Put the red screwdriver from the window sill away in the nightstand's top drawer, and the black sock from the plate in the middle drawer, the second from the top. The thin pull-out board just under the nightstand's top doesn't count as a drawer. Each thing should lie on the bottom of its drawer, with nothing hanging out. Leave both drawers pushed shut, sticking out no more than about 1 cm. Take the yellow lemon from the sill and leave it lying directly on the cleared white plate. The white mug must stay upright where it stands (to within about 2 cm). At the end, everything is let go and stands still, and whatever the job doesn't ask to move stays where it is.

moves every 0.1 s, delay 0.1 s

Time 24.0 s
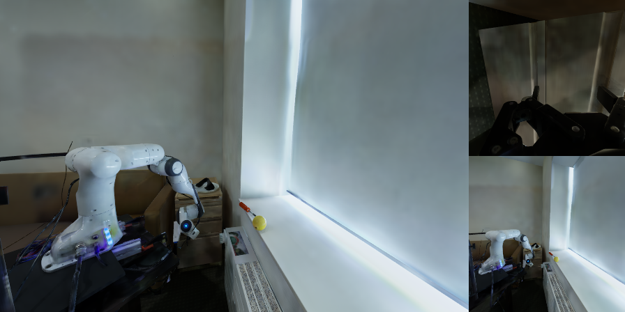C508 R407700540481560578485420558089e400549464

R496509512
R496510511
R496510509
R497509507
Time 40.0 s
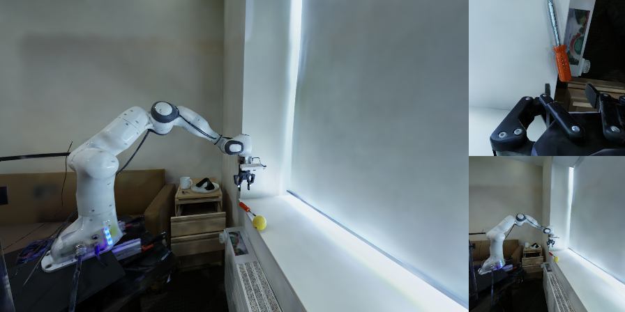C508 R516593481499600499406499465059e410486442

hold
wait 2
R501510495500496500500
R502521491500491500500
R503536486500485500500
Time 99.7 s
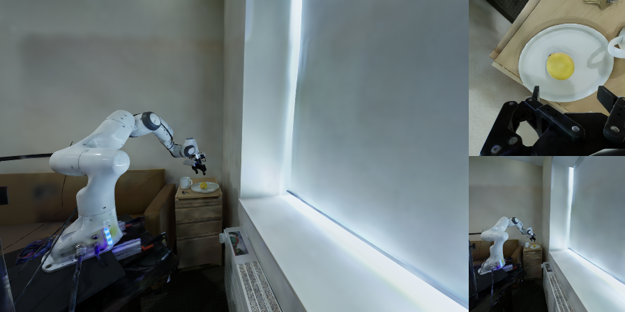C508 R425595583518594528415501552089e370491463

hold
hold
hold
hold
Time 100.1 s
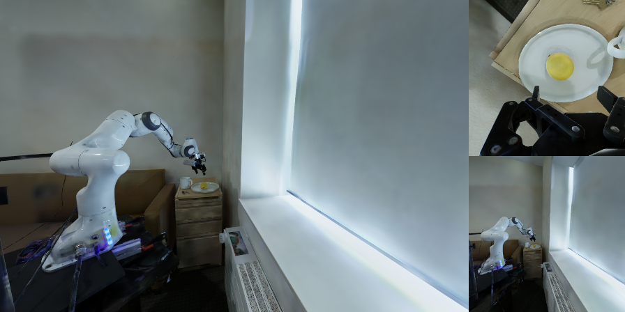C508 R424595583518594528415501552089e370491463

hold
hold
hold
hold
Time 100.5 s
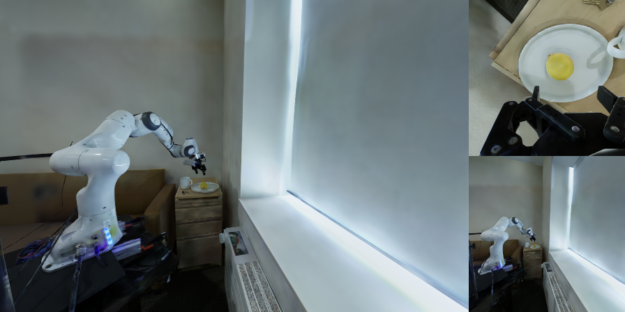C508 R424595583518594528415501552089e370491463

done
